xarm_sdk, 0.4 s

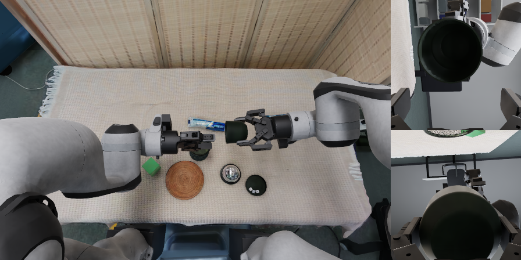R 392 -117 238, -10 98 -17, -99 -9 6, 69. L 350 -29 243, 7 -100 -4, -4 -4 100, 85. Camera 133 3 876, 37 3 -93, 6 -100 -1
right.set_servo_cartesian([391.5, -117.1, 237.8, 162.5, 79.4, -102.0])
right.set_gripper_position(687)
left.set_servo_cartesian([349.6, -29.4, 242.5, 92.3, -2.2, 4.1])
left.set_gripper_position(850)

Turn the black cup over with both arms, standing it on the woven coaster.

right.set_servo_cartesian([397.3, -107.9, 242.4, 178.0, 82.8, -84.1])
right.set_gripper_position(289)
left.set_servo_cartesian([348.2, -37.7, 239.5, 90.0, 0.0, 5.6])
